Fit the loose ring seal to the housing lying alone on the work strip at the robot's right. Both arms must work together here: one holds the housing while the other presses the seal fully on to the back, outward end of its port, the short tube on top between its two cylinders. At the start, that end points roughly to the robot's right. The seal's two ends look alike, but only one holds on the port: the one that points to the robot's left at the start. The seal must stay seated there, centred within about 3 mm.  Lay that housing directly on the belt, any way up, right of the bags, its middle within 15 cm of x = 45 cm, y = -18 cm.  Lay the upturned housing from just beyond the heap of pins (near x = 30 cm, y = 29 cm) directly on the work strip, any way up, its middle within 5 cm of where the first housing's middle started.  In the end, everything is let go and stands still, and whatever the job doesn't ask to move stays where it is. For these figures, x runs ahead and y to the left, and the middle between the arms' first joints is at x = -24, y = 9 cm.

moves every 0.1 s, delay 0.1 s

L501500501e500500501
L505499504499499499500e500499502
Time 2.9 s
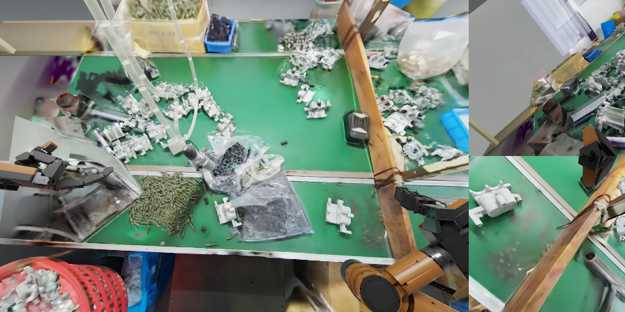C570 R628627266503582557400501503150e632620176 L361626300501534594600499499151e318611225

L511498508498497497500e501499504
L517497511496496495500e502498506
L522496513495496494500e502497509
L527495515494495493500e502496511
L531495516492493492500e501495512
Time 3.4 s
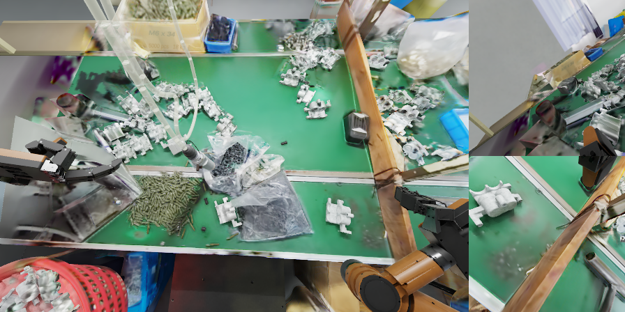C570 R628627266503582557400501503150e632620176 L371624306497542591599490508151e318610228

L534494515489493491500e501493513
L537494513487493490500e501492515
L539494511485491490500e501492514
L541495508483491490500e501491514
L541495505481491489500e500489514
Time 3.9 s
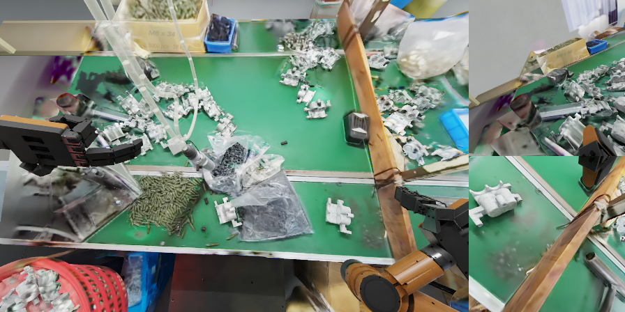C570 R628627266503582557400501503150e632620176 L389622312493564576594478527151e319606235

L539496502479490489500e499488514
L539497500476489490500e499487514
L536499498474489491500e498485514
L533499496474489491500e497484513
L530501495473487492500e496484511
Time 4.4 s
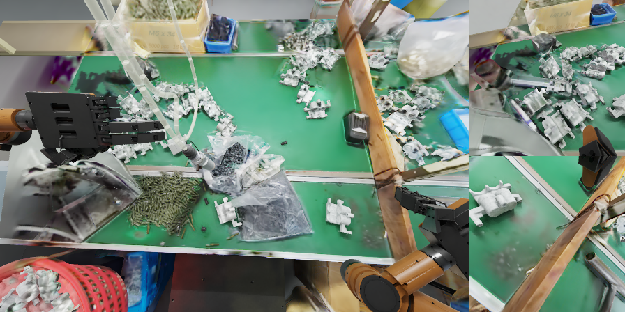C570 R628627266503582557400501503150e632620176 L410621311495593537581482556151e319599242

L525502496474487493500e496484510
L521503497474487494500e496484510
L517505499473485494500e496483509
L513506501475485495500e495483508
L509508502477485496500e495483507
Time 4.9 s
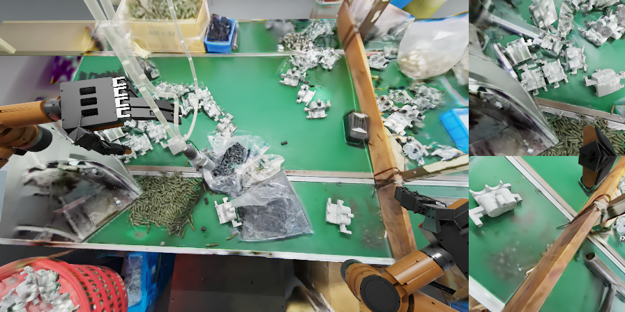C570 R628627266503582557400501503150e632620176 L422623309505598480558514580151e316590248

L505508504479485496500e495484506
L501509505481485497500e495485505
L499509507483486498500e496486504
L497508507486487498500e497487504
L496508507488489499500e496489503
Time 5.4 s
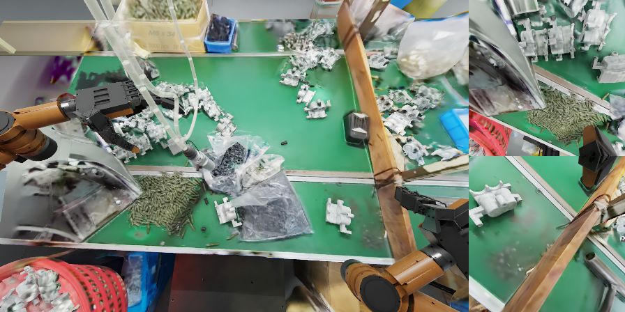C570 R628627266503582557400501503150e632620176 L423627312519586452538539584151e314583250

L496507505490491499500e498491502
L496504505494493499500e498494501
L497503502497497500500e499497500
Le500499500
hold
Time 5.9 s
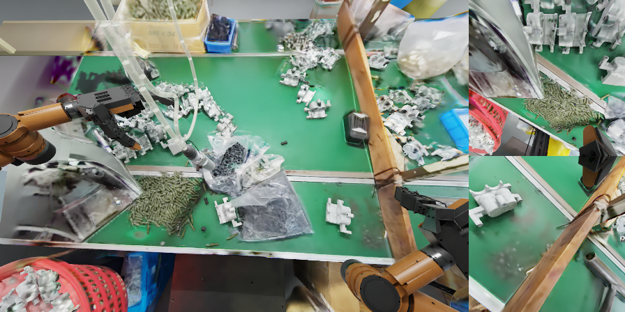C570 R628627266503582557400501503150e632620176 L422629314526579444528550582151e313579251

hold
hold
hold
R498501497499499500460 L507503498501498500460
R497502495498498499460 L513506496501496501460
R493504490496496498490 L526513488503493503460
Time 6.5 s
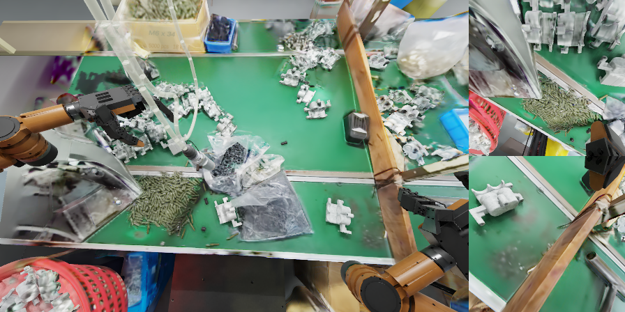C570 R627628265502583556400501502111e632619175 L424630314527579445525549583112e314581251

R489506485495494497491e499494475 L536518483506490504460
R484509481493491496500e501491470 L538523477509489505460
R482512477491490496500 L536525474511488507460
R479511481491489495500 L530525468512489509500e535526504
R478511485490488494500 L525525464513490510500e540534496
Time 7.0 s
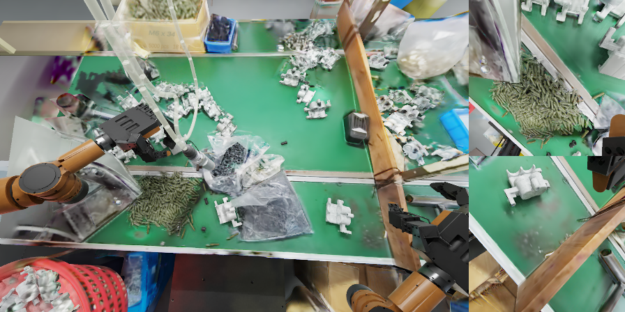C570 R619632256500589545401507487101e634616165 L439642304527590466501535594031e324590251

R477511489490487495500 L516518459514491510500
R477511492491486495500 L509514451512492509500
R476512494491486495500 L505509446510495509500
R476512495490486495500 L504506443509497509500
R476512496490486495500 L508502444506501509500
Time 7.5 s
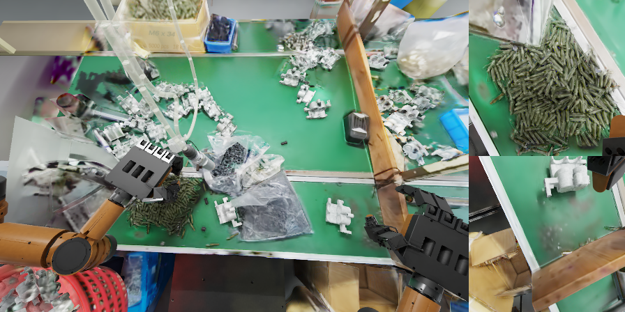C570 R606638252500596527409511460101e639612161 L444650280512599494483508598031e342608240

R476512496491486495500 L514501444504505509500
R476512496491486495500 L523502450502509509500
R476512497490486495500 L529504454501511509500
R477511497491487496500 L534507459501513508500
R479510497493488497500 L536512463501514509500e530504494
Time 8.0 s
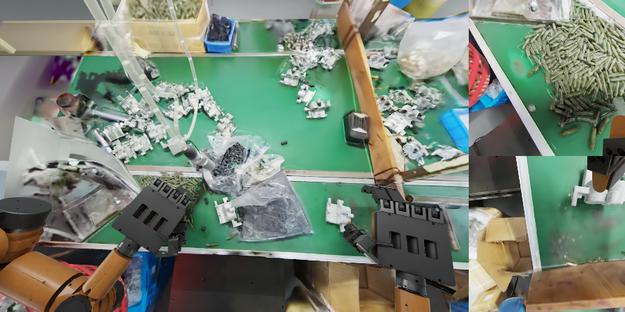C570 R591646250505600507426509434101e644611163 L455653251491600502499498600031e357618227

R482509498494489497500 L533513469502512508500
R486507498495492498500 L530512473503510506500
R491504499497495499500 L519509482502507504500
R495502499498497499500 L511505489501505502500
R498501499e499499495 L505503495
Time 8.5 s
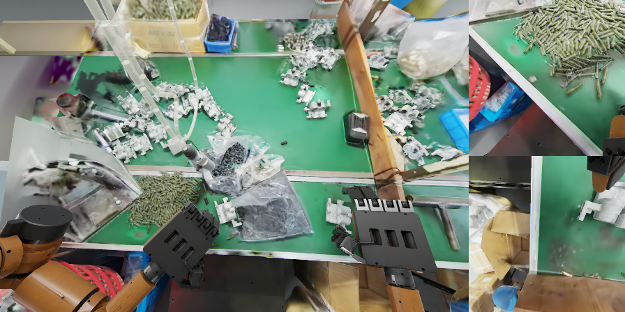C570 R585649250508600500436505424101e645611165 L467658238482598508517495598031e367619224

Re499498494 L502501499
L500500500
hold
hold
R501509502 L502503506500501499500
R501518503 L504506513499502498500
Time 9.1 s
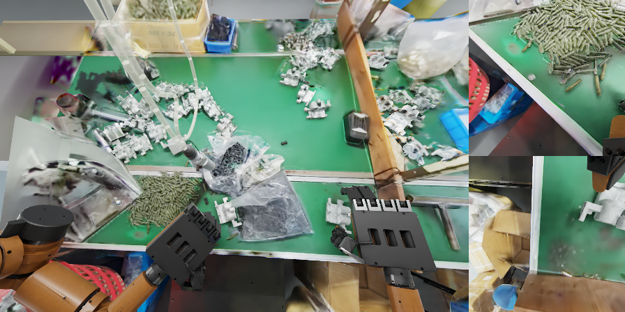C570 R584651250508600500436505423101e645610164 L468659239483598508518495598031e367619224

R502519502 L502509511
R501517501 L500510506
R501509500 L500506502
hold
hold
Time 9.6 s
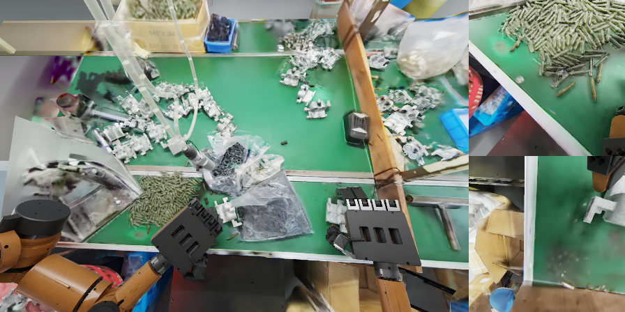C570 R585657250508600500436505423101e645611165 L469662242483598508519495598031e366618227

hold
L500501500500504500500
L500502500500508499500
L499501501501505500500
L499501501
L501502500
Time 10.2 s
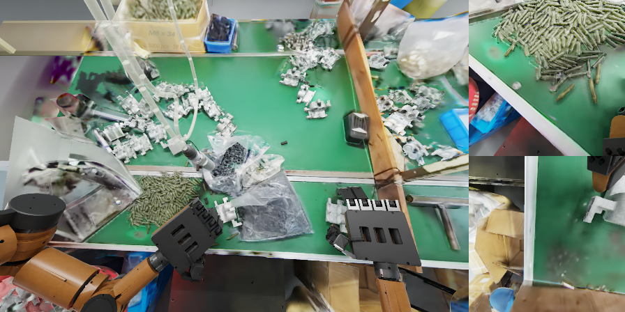C570 R585658250508600500436505423101e645611165 L469663242484598510526495596031e363616231

L500502500
L500502500
L500502500
L500502500
L500502500
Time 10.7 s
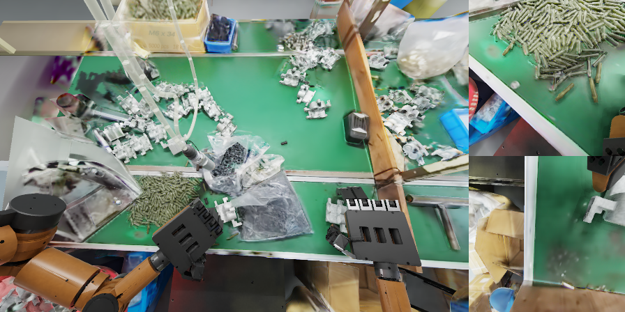C570 R585657250508600500436505423101e645611165 L469664242484598510526494596031e364616231

L500503500
L500500500
L500500500
hold
hold
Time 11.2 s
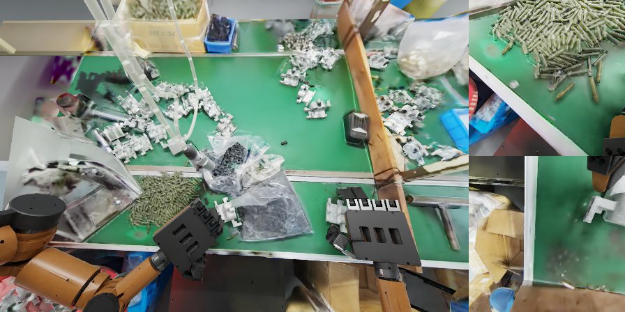C570 R585657250508600500436505423101e645611165 L469664242484598510526495596031e364616231

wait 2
R499505500
R499509501
R500508501501500500489 L501502501500498500491
R500507500501500500489 L502504502499496500491
R500505499500500499491 L502503501
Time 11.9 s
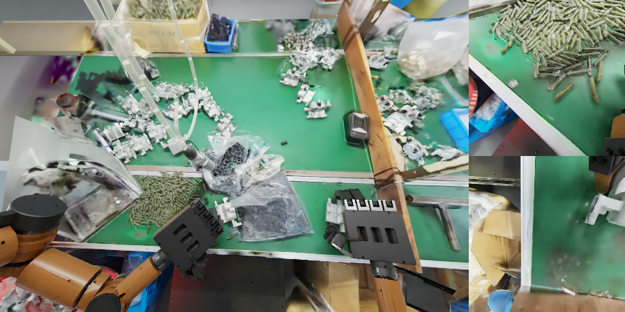C570 R585661250508600500436505424090e645611166 L469665242484598509524495597022e364617230

R500504500500500500491 L500502500
R500503500500500500492 L500502500500500500487
R500501500500500499494 L500502500500500500488
R500501500500500500490 L499502500
R500501500500500500494
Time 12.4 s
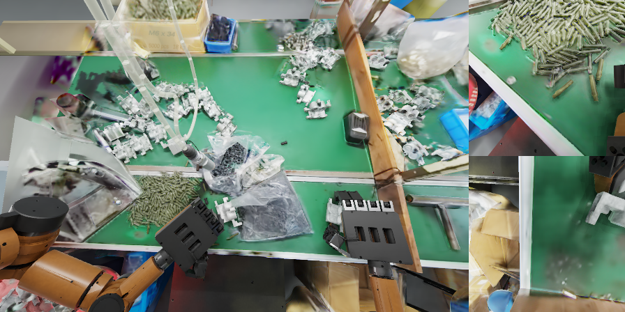C570 R585662250508600500436506424072e645612166 L470666243484598508522495597007e365617229

R500500500500500500489
R500500500500500500493
hold
hold
hold
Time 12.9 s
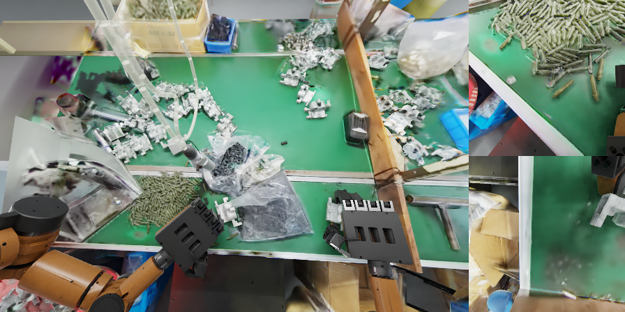C570 R585662250508600501436506424058e645612166 L470666243484598508522495597007e365617229

hold
hold
R500500500500500500487
R500500500500500500487
hold
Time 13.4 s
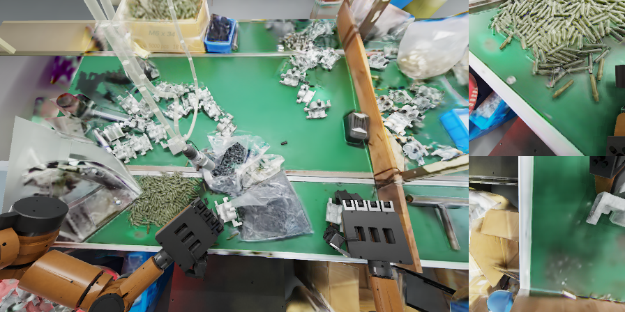C570 R585662250508600501436506424046e645612166 L470666243484598508522495597007e365617229

hold
hold
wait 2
R500496500 L500497500
R500492500 L500493500
R500484500 L501485500
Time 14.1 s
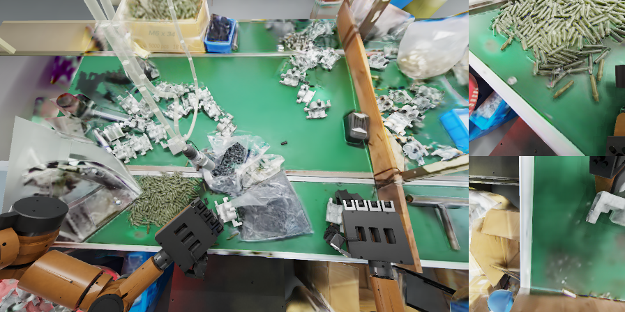C570 R585661250509600500436506424045e645611166 L469665243484598509523495597007e365617229

R500477500 L501478500
R499476500 L501478500
R499477500 L501479500
R500485500 L500486500
R500492500 L500492499
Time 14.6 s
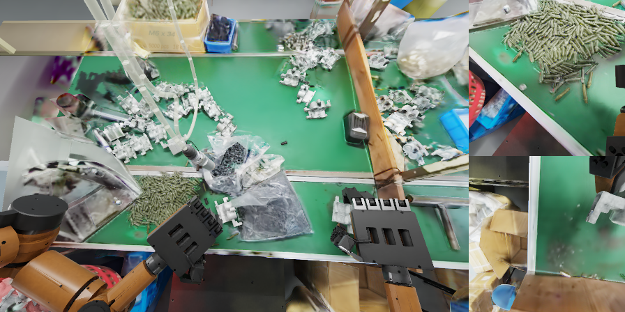C570 R585650250509600501436506424045e645611164 L470655243484598509523495597007e366617230

R500496500 L500497500
Re499499495
Re499499495
hold
hold
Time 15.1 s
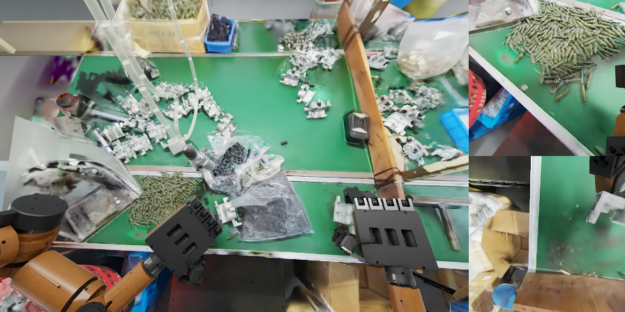C570 R585648250508600500436506424045e644610163 L470654243484598508522495597007e366616230

hold
R492496499501500502500 L500496499503502501500
R485492498502499504500 L499492499506503502500
R470485496504498509500 L499485498513507505500
R458479494505497513500 L500479497519512508500
R452477493505496515500 L503479497522514509500
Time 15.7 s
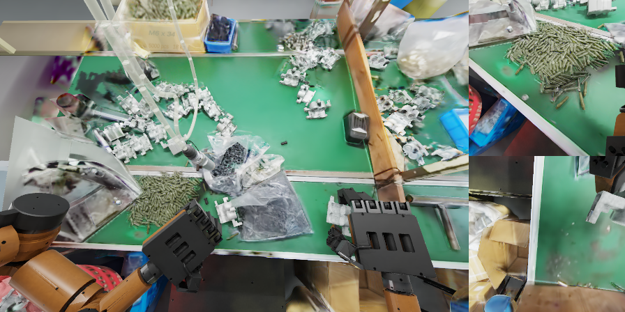C570 R572642249495600506437502422045e640612163 L469648242479593530534479591007e367615233

R451477492504495516500 L505480498524514510500
R451477492503494516500 L507482498525514511500
R451476492503493516500 L509485499525514511500
R452476491503493517500 L510487499525513511500
R452477491502492517500 L511487500526513512500e504494508
